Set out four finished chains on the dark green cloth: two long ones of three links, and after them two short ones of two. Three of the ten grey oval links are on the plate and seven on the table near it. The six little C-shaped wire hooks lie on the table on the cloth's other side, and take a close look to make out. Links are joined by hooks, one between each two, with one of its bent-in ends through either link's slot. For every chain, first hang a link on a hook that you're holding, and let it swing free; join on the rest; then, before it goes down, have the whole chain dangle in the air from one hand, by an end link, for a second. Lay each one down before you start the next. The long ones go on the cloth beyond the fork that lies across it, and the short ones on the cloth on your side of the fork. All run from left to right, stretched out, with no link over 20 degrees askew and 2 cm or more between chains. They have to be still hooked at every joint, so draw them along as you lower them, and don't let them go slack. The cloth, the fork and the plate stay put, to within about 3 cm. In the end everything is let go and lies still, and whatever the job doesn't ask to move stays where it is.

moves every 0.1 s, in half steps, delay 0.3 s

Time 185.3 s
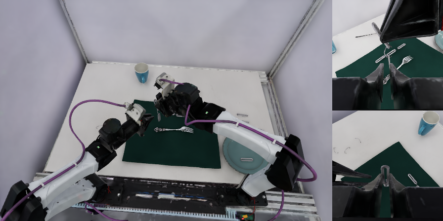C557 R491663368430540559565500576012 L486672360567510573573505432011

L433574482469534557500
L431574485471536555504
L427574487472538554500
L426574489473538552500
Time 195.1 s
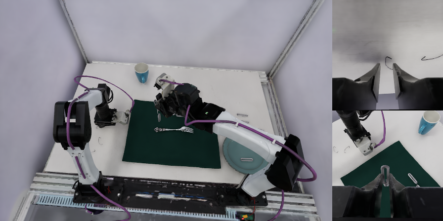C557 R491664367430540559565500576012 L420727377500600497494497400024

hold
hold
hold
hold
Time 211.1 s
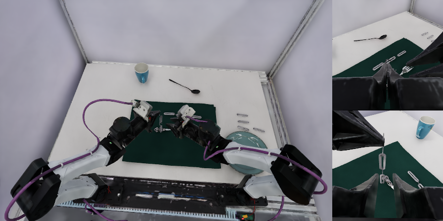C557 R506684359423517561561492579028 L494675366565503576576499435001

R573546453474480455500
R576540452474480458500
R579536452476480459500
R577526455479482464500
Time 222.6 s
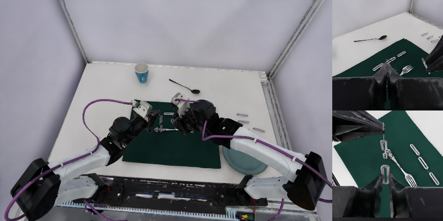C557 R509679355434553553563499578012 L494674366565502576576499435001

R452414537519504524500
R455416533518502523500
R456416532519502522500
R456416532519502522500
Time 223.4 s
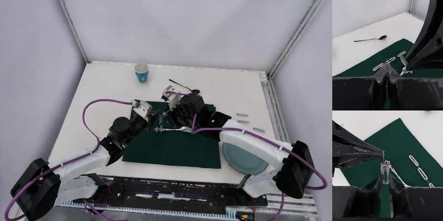C557 R500676361434551556564499577012 L494674366565502576576499435001

R472422524518502523500
R473422522518502523500
R473422522518502523500
R474428521517502520500
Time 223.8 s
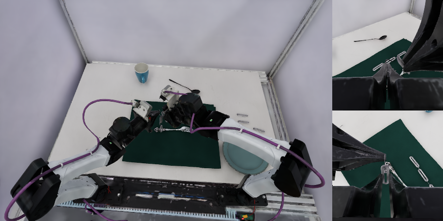C557 R499676361434551555564499577012 L494674366565502576576499435001

R481446516514502515500
R488470509508502509500
R495490504
hold
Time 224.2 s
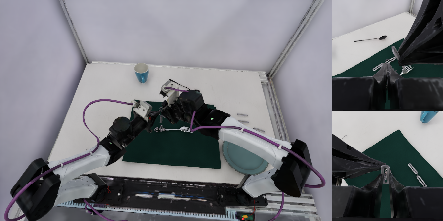C557 R497669364431544558565499576012 L494674366565502576576499435001

hold
R501504498
R501504498
R501504498
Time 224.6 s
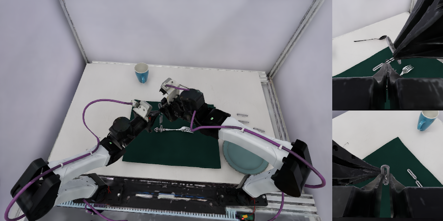C557 R496666365430539560565499576012 L494674366565502576576499435001

R501504498
R501504498
R501504498
R501504498
R501504498
R501504498
R501504498
R501504498
R501504498
R501504498
R501504498
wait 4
R500504500
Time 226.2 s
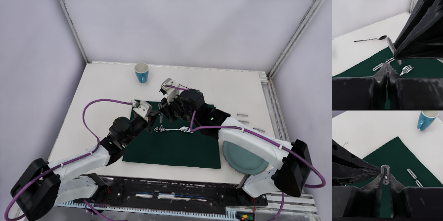C557 R496666364431540560565499576012 L494674366565502576576499435001

R499506502
R499510502
R498512503
R496514502
R496514502
R492510507
R490506510
R489502512
R488494513
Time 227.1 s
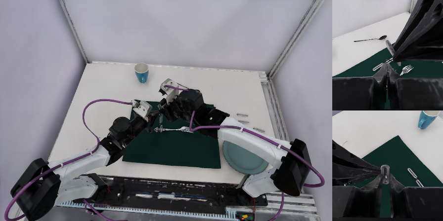C557 R495667364431541560565499576012 L494674366565502576576499435001

R484482515504500505500
R484476515505500506500
R489478512505500506500
R494486508
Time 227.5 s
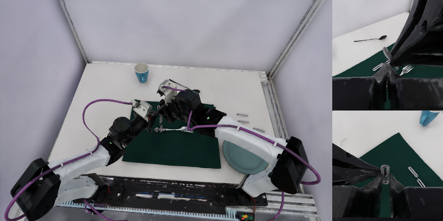C557 R494670365432543559565499576012 L494674366565502576576499435001

R495486506
R495486506
R495486506
R496486505
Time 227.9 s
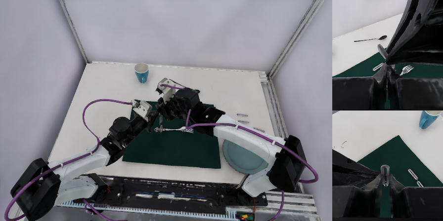C557 R493669366431542559565499576012 L494674366564502576576499436001

R496486505
R496488505
R496488505
R498492503
R497494500
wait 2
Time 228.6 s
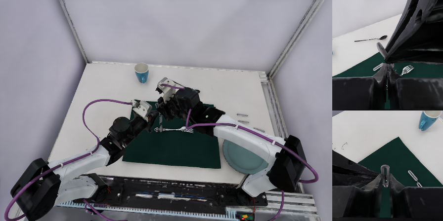C557 R493668367431541560565499576012 L493674366564502577577499436001

hold
R499494502
R495490504
R494484505
R491486506
R495492504
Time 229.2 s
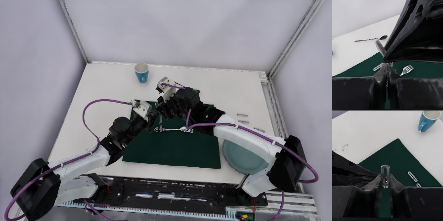C557 R492666367430539560565499576012 L493674366564502577577499436001

R496490502 L504502498
R496490502 L504502498
R497492500 L504502498
R497492500 L504502498
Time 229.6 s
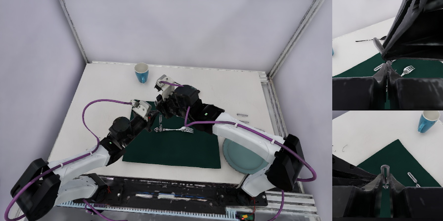C557 R492666368431541560565499576012 L493674366563502577577499437001

R497492500 L504502498
R497494500
R497496500
hold
hold
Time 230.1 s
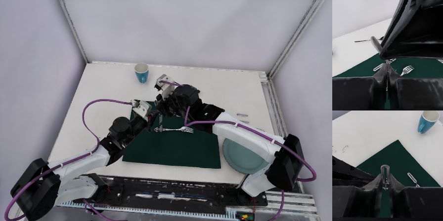C557 R491665368431540560565499576012 L493674366564502577577499436001

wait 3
L499502502499498502510
L499502502499498502510
L499502502499498502509
R504504498
R504506498 L498498503
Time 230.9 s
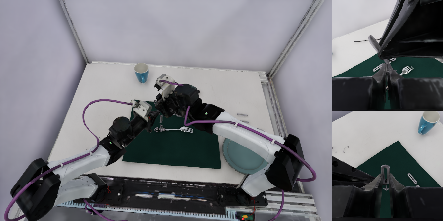C557 R491664368430539560565499576012 L494674366565502576576499435009

R504506498 L498498503
R504506498 L496496505
R504506498 L488496496
R504506498 L481496486
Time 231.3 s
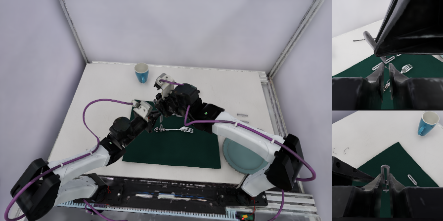C557 R491664368430539560565499576012 L494675365565503576576499435010

R502506497 L472496477
R502506497 L466498469
R502506497 L459514464485492506500
R504506498 L454538465466486515500
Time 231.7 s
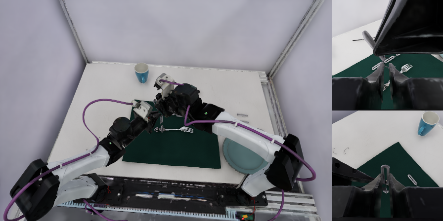C557 R491664368430539560565499576012 L494674365565503576576499435010

R504506498 L446552469453480519500
R504506498 L439550474444476521500
R504506498 L430556480442474521500
R502506497 L420566480439474521500
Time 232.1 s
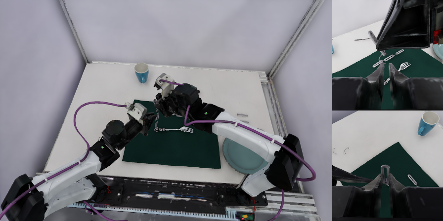C557 R491664368430539560565499576012 L489671360564505577577498436010

R502506497 L410576482439472521500
R502506497 L403578482439472521500
R503504500 L406574479438474519505
R503504500 L408572478440478517505
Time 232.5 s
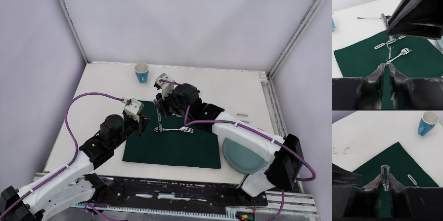C557 R491664368430539560565499576012 L482674357556528578583490445010

R506504499501492486500 L411574478441480515505
R511504498502484474500 L414578478441484515500
R508502499502484474500 L441562475456490509500
R521494506505480471500 L444556478458492509500
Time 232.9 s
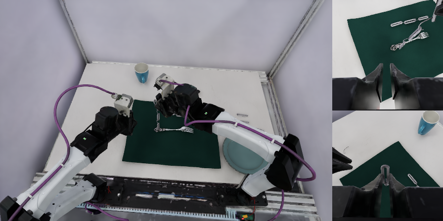C557 R491664368430540560565499576012 L467681357539552576591486462014

R536502509504478465500 L440552480458494509500
R534508511504482468500 L450542487465496506500
R549510512504478465500 L440546490463492509500
R563516510503476462500 L441552485460494510500
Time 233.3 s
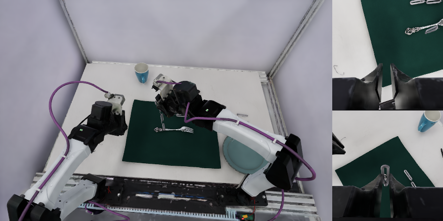C557 R494664367432549555558490581012 L455690356528572563596484475015

R556510509501478468500 L452540487467496507500
R564508511503478467500 L446544489467492507500
R571508506504474468500 L448544486467494507500
R569506505503474470500 L451540488468494506500
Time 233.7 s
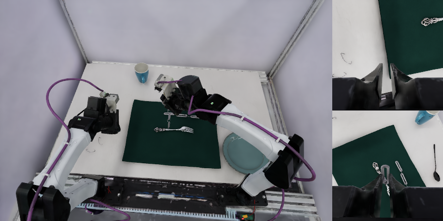C557 R502666369436558551550481584012 L446696356521582553598485484015

R578508506503476470500 L447544490464490508505
R582502504505474471500 L450544487464492508505
R580498503506474472500 L448542489466490509500
R588498504506472472500 L445544486464488511500
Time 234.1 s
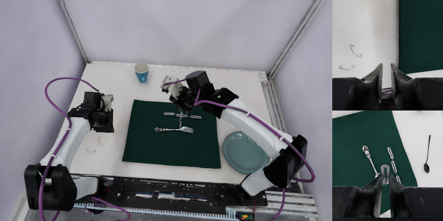C557 R513669371443567546540474588012 L439702357515590540599487492016

R588496504506472472500 L444544485463488512500
R584498501506472472500 L445542483463488512500
R584500501506470472500 L446542482462488514500
R586504500506470469500 L447542480459486514500
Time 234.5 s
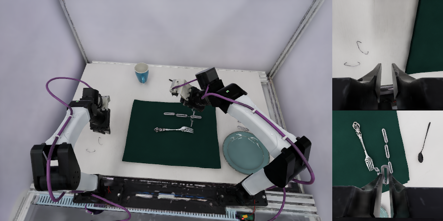C557 R526672373450576542528468591012 L433708358511596527599488499020

R578504499506472472500 L453538479462488514500
R576508500505472471500 L451552478467488510505
R568512496503472472500 L452560474474490508505
R564516495502474471500 L454562475481492506500
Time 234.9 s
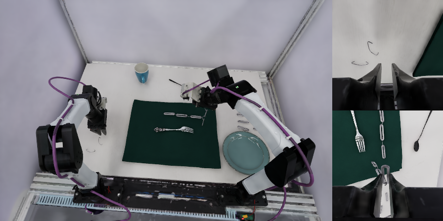C557 R542675375459583539512463592012 L425715360505599510600495507020

R550514493500480477500 L462552481486496505500
R544516491500482477500 L474536481491500506500
R542518491498484476500 L485524476492500504500
R542518491498484476500 L492516471490500503500
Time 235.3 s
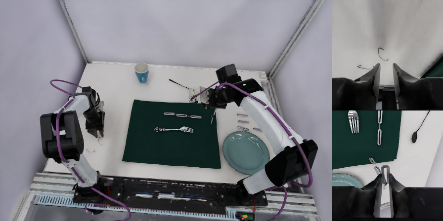C557 R549676376464586537499460592012 L420721359502600502599497512024

R539516492498486479500 L493516467489500502500
R534516491497488480500 L494516465489500502500
R527514491496492485500 L494516465489500502500
R524512488498490483500 L494512468489500502500
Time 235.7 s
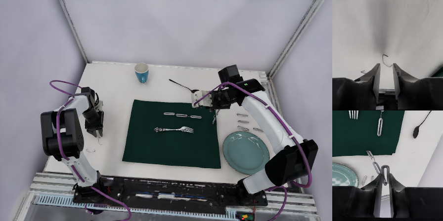C557 R554678377470588536488459590012 L419723361501600503599498512024

R526514489497488478500 L494506481492500501500
R527516488499484472500 L496502489
R522512487498486476500 L499500492
R515512486496490482500 L500500493
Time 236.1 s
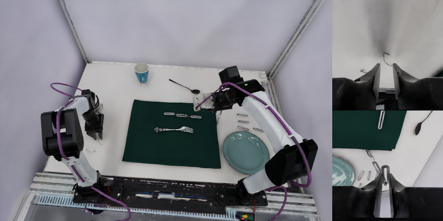C557 R557679377475590536481459589012 L418725358501600500599499511024

R510506487496494489500 L501500496
R504504488495496494500 L501500496
R502504487495496496500
R502504487495496496500
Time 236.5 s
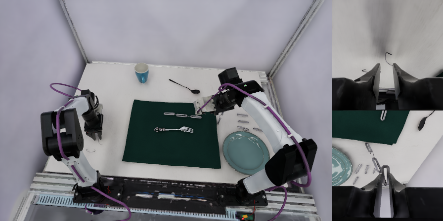C557 R560680377482592536473460588012 L418725358500600499599500511024

R501504488
R500504490
R499502494
hold
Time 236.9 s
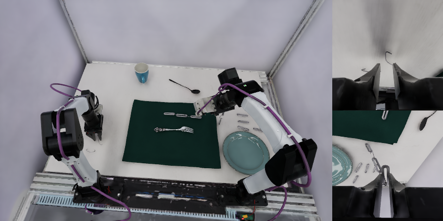C557 R561681376483592535471462588012 L418725357500600498599500511024

hold
hold
hold
R489502502
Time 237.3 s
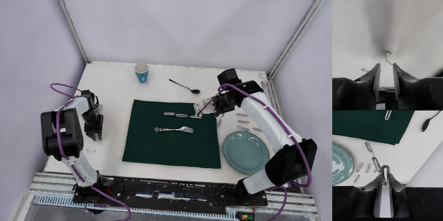C557 R560681375483593533470463588012 L418725357500600498599500511024

R476506502
R462510504
R452512507
R446516512500506503500
R441520518500508503500
R435522523500510503500
R431518528503510502500
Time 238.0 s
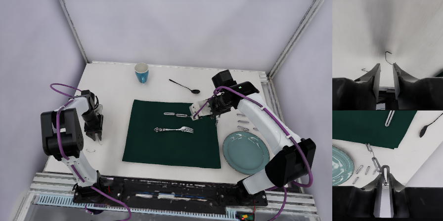C557 R554682373483593532466464587012 L418725357500600498599500511024

R427516530506510505500
R425518533508510506500
R427528533508510506500
R429538534508510506500
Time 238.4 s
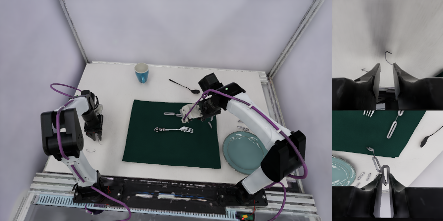C557 R545686373485594529465467588012 L418725357500600498599500511024

R429544534508510506500
R427546533508510506500
R426546532508518506500
R421544531506526505500
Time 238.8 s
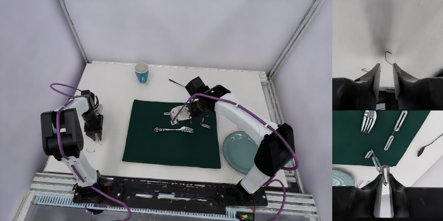C557 R536691373485594530465467588012 L418725357500600498599500511024

R421542535508536506500
R420538540510544507500
R427540540510548507500
R435544539510550507500
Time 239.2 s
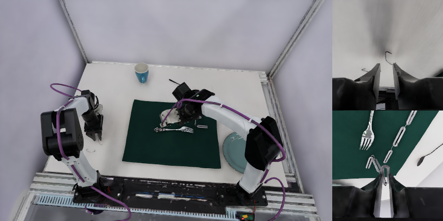C557 R525700374488595530470467589012 L418725357500600498599500511024

R441546535508548506500
R445548533508546506500
R450548530508540506500
R456550525506534505500
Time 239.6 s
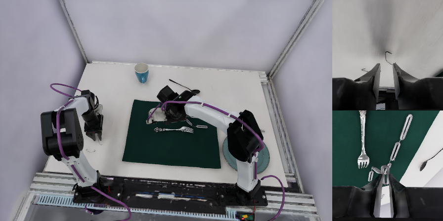C557 R515707378494594534486466593012 L418725357500600498599500511024

R463550519506526505500
R464548521506520505500
R464542521506516505500
R462538521508512506500
